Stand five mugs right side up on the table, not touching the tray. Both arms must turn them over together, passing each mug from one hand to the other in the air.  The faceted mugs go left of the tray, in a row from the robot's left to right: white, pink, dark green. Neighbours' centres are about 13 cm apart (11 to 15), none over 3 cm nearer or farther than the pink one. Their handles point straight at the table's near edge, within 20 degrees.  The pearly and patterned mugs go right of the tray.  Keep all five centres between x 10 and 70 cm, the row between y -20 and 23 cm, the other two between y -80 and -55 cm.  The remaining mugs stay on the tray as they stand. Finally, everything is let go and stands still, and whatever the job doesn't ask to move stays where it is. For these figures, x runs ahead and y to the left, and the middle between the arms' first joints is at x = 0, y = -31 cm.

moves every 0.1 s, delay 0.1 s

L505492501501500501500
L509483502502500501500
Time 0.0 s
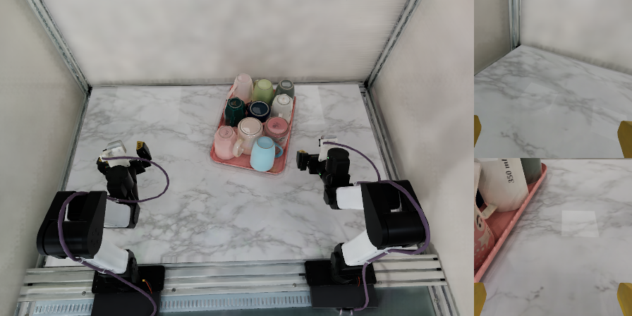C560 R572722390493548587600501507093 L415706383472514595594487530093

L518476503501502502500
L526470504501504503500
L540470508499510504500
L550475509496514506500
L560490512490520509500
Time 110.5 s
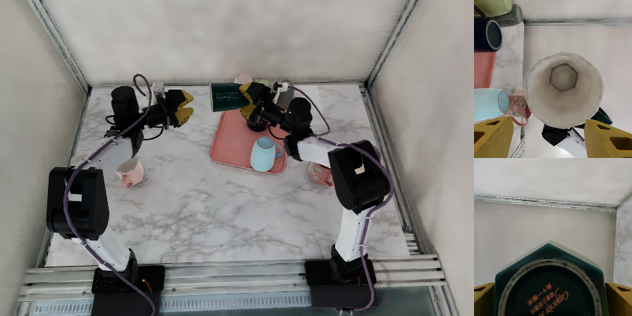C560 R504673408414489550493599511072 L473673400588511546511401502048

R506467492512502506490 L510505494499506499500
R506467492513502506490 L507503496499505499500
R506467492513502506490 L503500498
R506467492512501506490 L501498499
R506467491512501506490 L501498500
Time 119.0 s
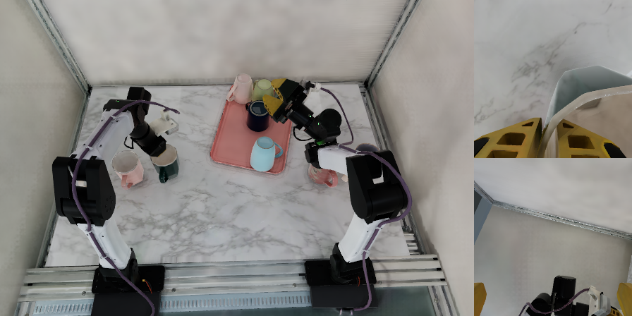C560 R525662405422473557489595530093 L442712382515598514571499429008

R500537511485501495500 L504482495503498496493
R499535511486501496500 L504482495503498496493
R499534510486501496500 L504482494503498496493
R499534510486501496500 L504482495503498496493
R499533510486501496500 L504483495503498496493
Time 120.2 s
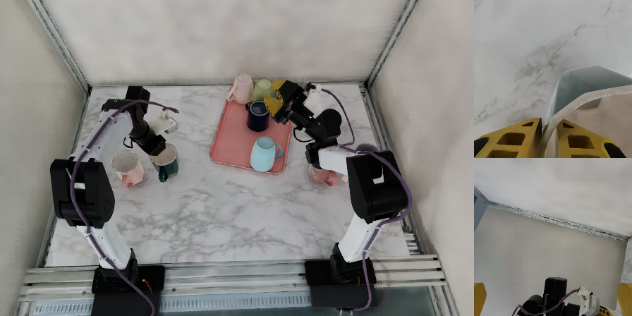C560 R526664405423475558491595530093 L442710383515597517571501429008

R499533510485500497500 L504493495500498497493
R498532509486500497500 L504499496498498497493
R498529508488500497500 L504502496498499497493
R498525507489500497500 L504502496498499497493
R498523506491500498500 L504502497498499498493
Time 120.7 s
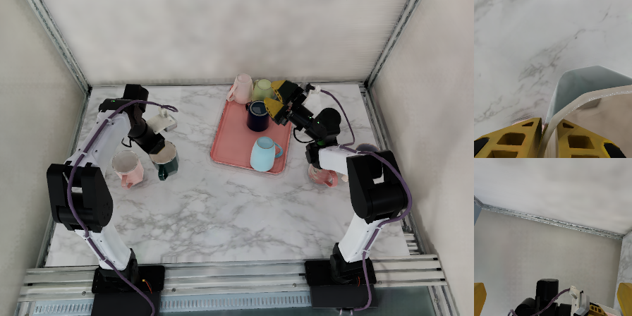C560 R526666406422478559492596526093 L442707382515597519571503430008

R498522506491500498500 L503501497498499498493
R498520505492500498500 L503500497498499498493
R498520505492500498500 L503500498498499498493
R498520505492500498500 L503500498498499498493
R498520505492500498500 L504503497498496497493
R498520505492500498500 L504506496497494496493
R499518504493500498500 L505512494497492496493
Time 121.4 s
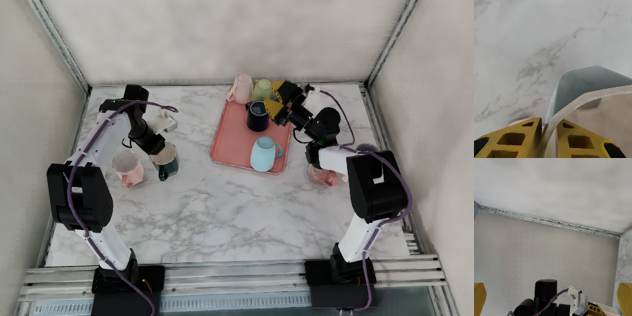C560 R526668406422480560493597523093 L442708382516597518572502430008

R499513503495500499500 L506516493497491496493
R499507501 L507515496499492496493
R499503501 L507511501500494496493
R499502500 L506514505500495496493
R499502500 L505519506498497497493
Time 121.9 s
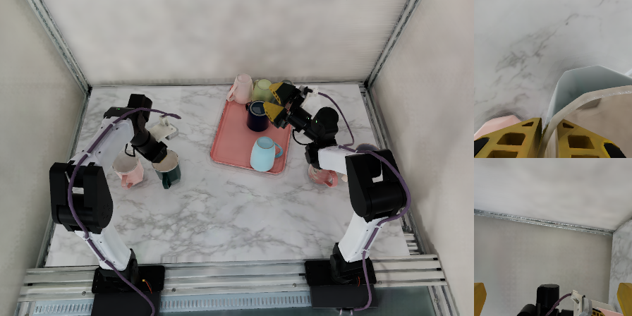C560 R525671407422484561494598518093 L443714378515598514576497436008

L504520504498497497493
L504520503497498497493
L503522501496498498493
L502522500495498499493
L501522499495498499493
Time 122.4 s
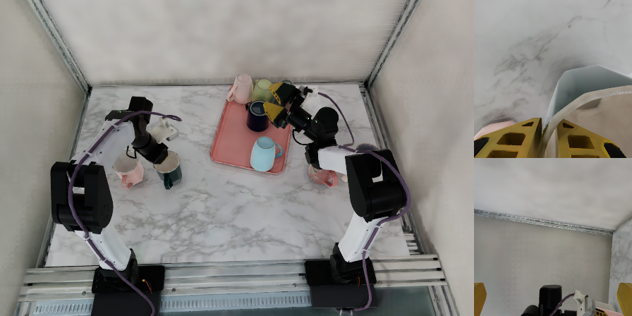C560 R525672407422484561494598518093 L443717378516598515577497436008

L500522497494498500493
L500522497494498500493
L500522497494498500493
L500514499497500500523
L501507501500501500523
L498499502499500498518
L496489502499499497500
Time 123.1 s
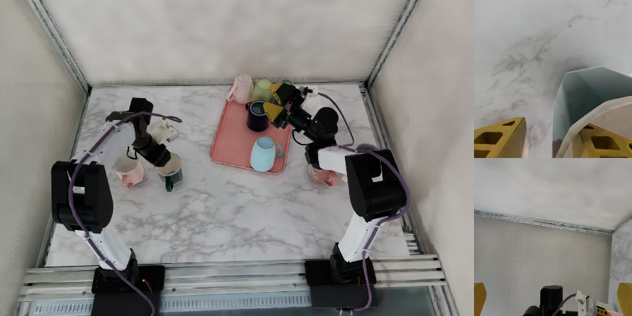C560 R525672407422484561494598518093 L443718378516598515577497436030

L495477501500499497500
L494466500502500498500
L491457495504500497500
L489452489505501496500
L488457487506502495540
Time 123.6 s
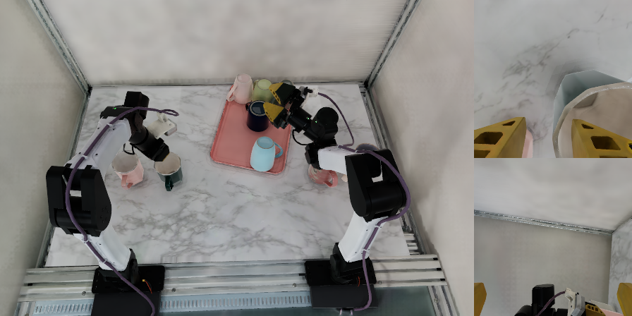C560 R525672407422484561494598518093 L443709379519596520578498437030

L488465487507502495540
L491478489506503496540
L493487491504503497524
L496497492501503498515
L496502494499503499500
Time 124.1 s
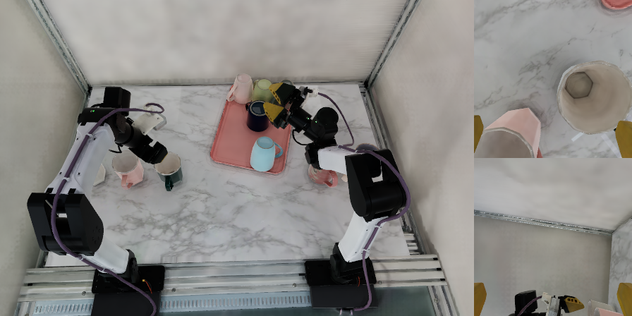C560 R525672407422484561494598518093 L440696377524592531577501436091

L496503495
L496502496
L495502496
L495503496
L495503496
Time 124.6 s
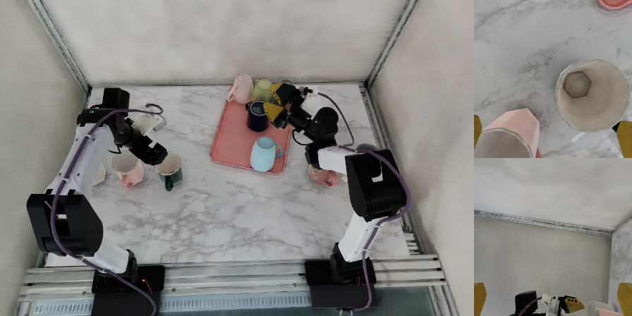C560 R525672407422484561494598518093 L440697376526592530576500435093

L495502496
L495502496
L496501496
L495501496
L495501497
L495501497
L495501497
L495501496
L495501496
L497501496
L498501496
L498501496
L498501496
L498501496
L498501497
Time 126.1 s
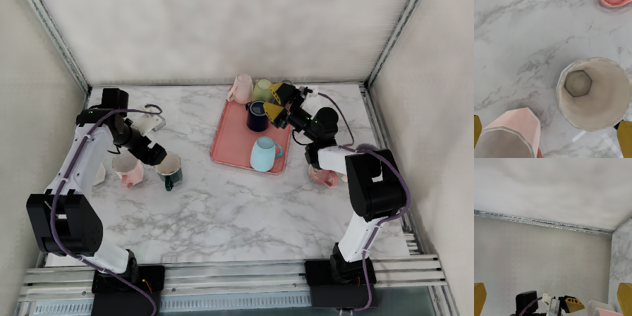C560 R525672407422484561494598518093 L440697376526592530576500435093

L498501497
L499501498
L499501498
L499501498
L499501498
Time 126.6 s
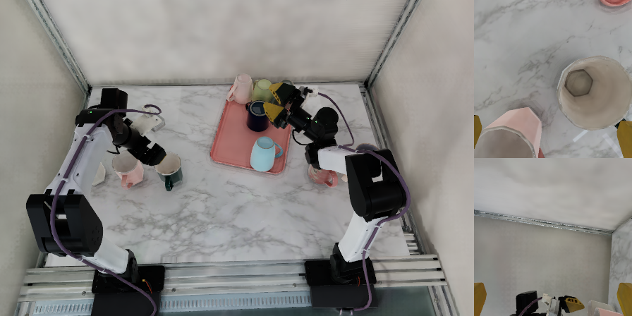C560 R525672407422484561494598518093 L439697376526592531576501435093

L500501498
L500501498
hold
hold
hold
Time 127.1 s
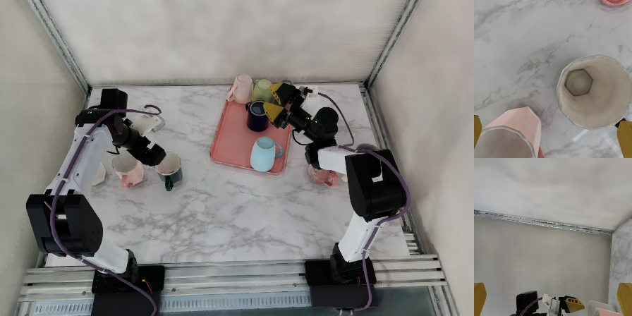C560 R525672407422484561494598518093 L439697376526592530576500435093

hold
hold
hold
hold
hold
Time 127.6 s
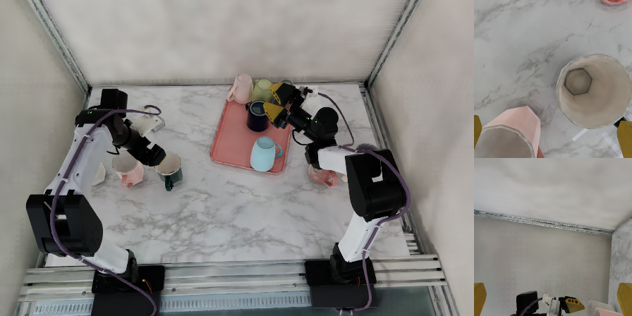C560 R525672407422484561494598518093 L439697376526592530576500435093

done
